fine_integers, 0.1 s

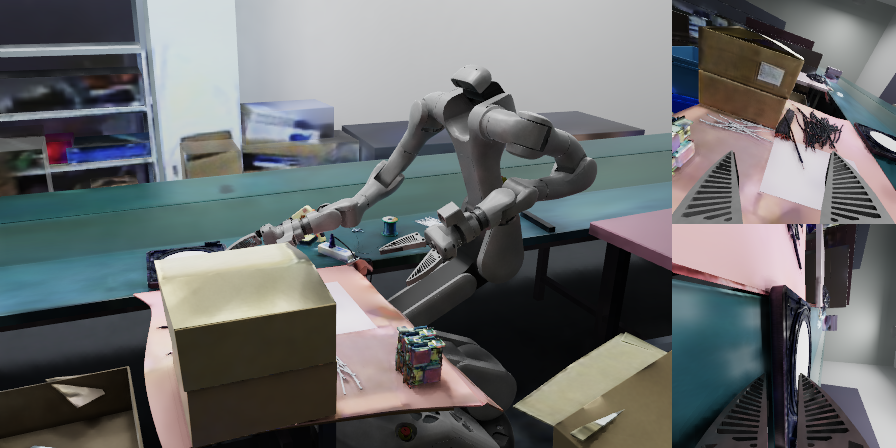R 684 -232 30, 94 -10 -33, 33 -4 94, 39. L 353 271 161, 93 3 -36, 14 -95 28, 119. Camera 1006 1629 822, -32 -88 -34, -94 34 0
68363,-23183,2995,15128,13554,9649,3897,35273,27090,16098,24392,4202,16735,11873

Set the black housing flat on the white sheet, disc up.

69409,-23236,3141,15240,13681,9546,4007,35273,27091,16098,24392,4202,16735,11861
